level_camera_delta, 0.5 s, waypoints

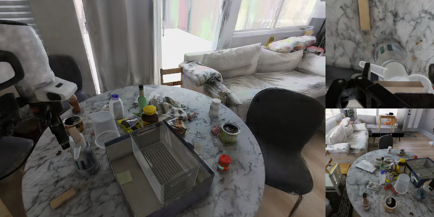R -320 401 388, 0 100 -1, -65 1 76, 86. Camera 583, 1 57 82, 100 -1 0

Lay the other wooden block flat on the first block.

R487634402489494513466
